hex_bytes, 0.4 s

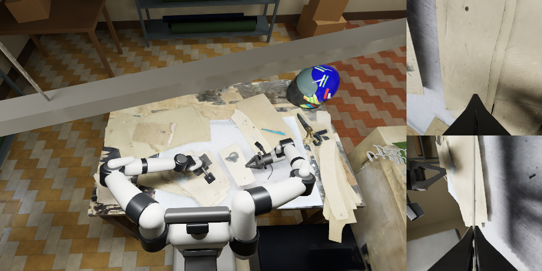R 212 1118 529, -90 41 -14, 41 91 6, 2. L -8 1123 518, 30 93 18, -79 36 -50, 0. Camera 1204, -2 84 54, 100 2 0

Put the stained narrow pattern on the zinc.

7AA8837607E185283BFFF800800800800800800FFF
